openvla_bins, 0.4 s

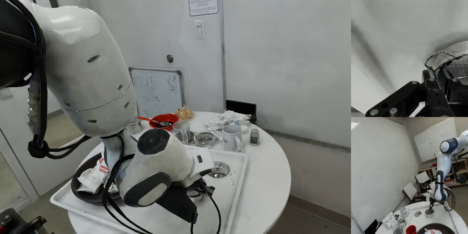R 88 241 693, 40 57 72, -78 -20 59, 12. Camera 585, -14 -88 -45

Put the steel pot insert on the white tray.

129 130 129 129 127 128 97
